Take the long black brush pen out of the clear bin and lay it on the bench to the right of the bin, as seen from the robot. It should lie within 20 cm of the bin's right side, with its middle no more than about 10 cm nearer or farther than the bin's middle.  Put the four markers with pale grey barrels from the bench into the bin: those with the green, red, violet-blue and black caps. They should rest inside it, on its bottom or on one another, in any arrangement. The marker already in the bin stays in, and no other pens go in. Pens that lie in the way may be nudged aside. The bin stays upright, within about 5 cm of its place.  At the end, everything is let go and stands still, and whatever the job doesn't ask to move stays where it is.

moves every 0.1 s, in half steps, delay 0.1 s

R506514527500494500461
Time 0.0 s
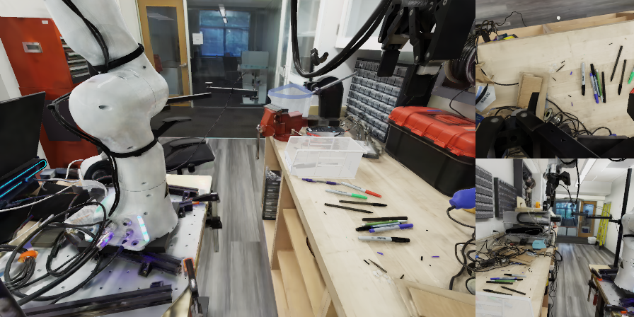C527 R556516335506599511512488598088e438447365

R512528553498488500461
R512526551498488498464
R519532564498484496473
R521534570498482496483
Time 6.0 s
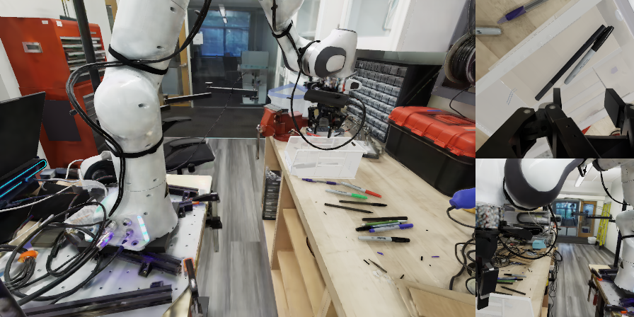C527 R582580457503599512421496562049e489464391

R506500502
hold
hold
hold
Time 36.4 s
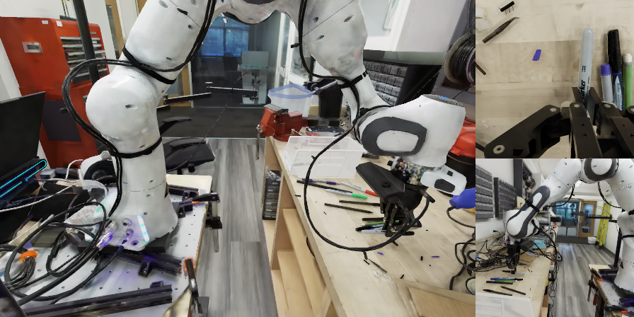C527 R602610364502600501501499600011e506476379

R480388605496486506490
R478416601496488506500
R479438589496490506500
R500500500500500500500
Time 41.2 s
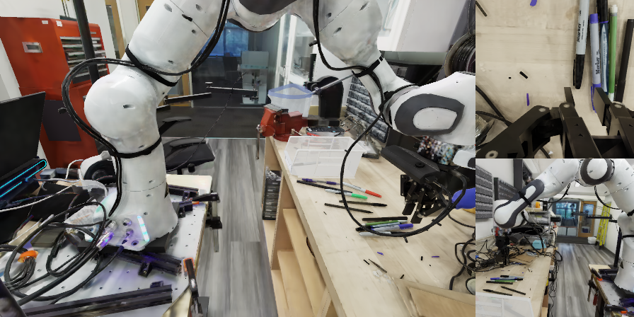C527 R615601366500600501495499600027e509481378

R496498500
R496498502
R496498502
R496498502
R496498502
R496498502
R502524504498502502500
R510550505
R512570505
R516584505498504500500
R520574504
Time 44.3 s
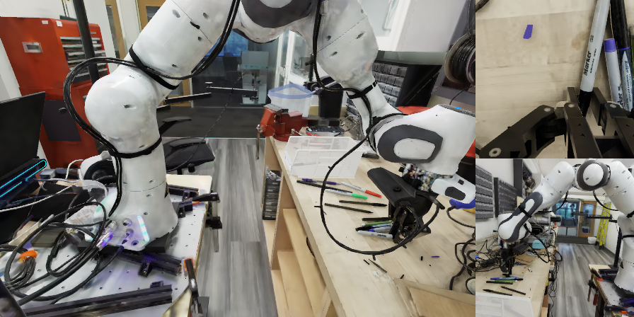C527 R608617363497600500507500600020e512485379

R471496506498506494500
R474496504498506494500
R474498504498504496500
R477498506500504496500
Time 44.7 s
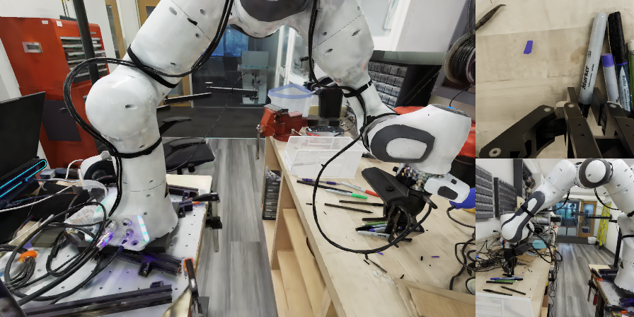C527 R605617363498600500507500600020e511483379

R484498505498504496500
R490498505498504496500
R494498506498504496500
R496498506498504496500
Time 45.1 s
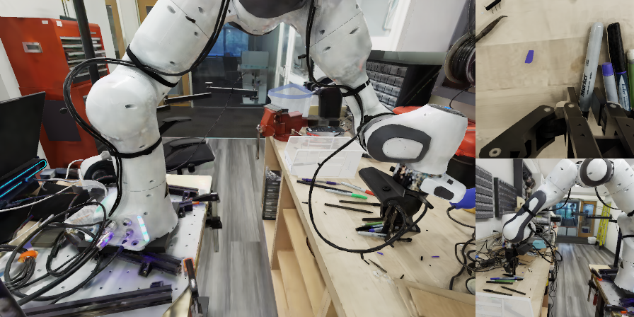C527 R603617363497600500507500600020e510482379

R496498506498504494500
R496498506
R496498506
R498498504
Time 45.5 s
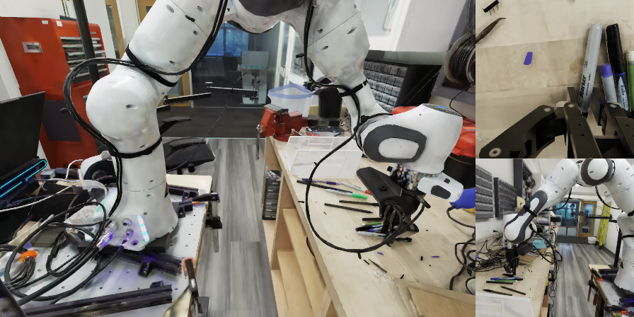C527 R602617364499600499508501600020e510481380

hold
hold
hold
hold
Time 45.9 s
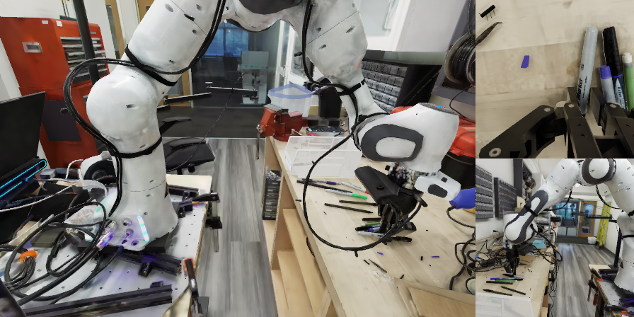C527 R602617364500600500509500600020e509480380

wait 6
R502502498
R502504498
R502504498500500502480
R502504498500498502480
R502504498500498502483
R502504498500498502490
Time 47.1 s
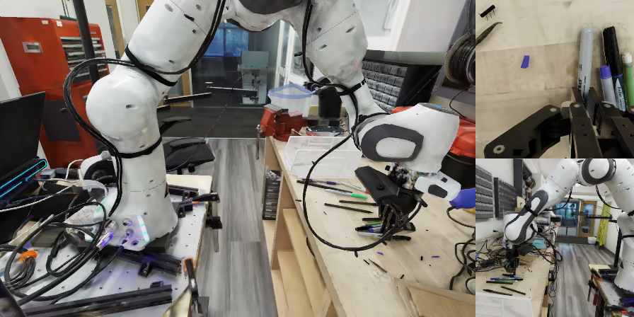C527 R602617364500600500509500600011e509480379

R502504498500500500490
R502504498500500502490
R502504498
R502504498
R502504500
R500504500
R500480500
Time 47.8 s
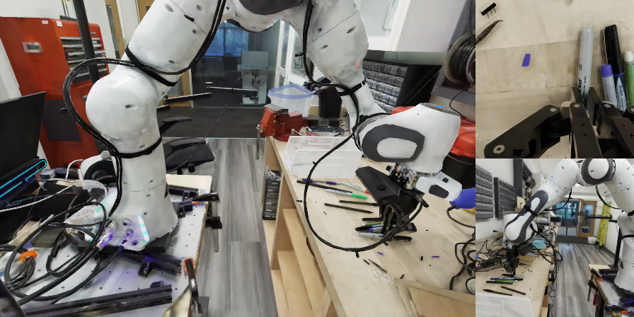C527 R602617364500600500509500600011e509480379

R500456500
R499418514
R494386528500500500490
R489370561500492498490
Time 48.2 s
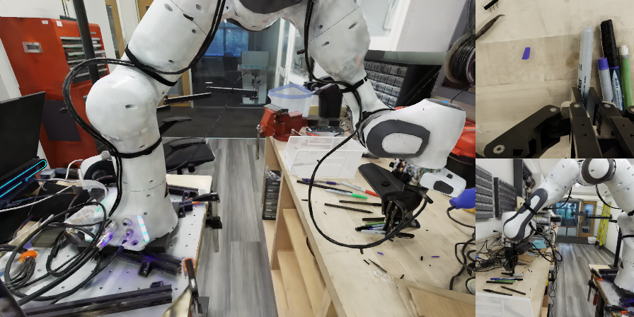C527 R604613365499600500508500600011e508479379

R483370593500484496490
R476396606500482498490
R470424608500482498490
R466446600500484498490
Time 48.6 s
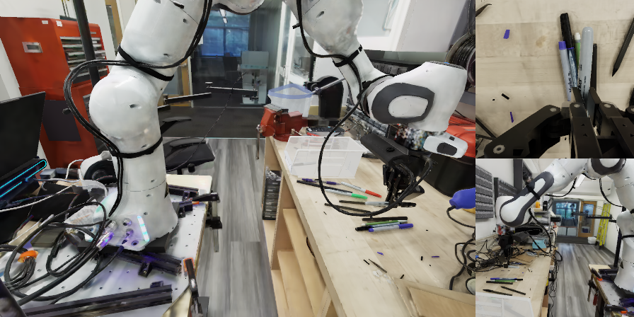C527 R606596377501600500501500600011e502472381

R469462594500484498490
R469466592500484500490
R471466594500484500490
R473472566500490500490
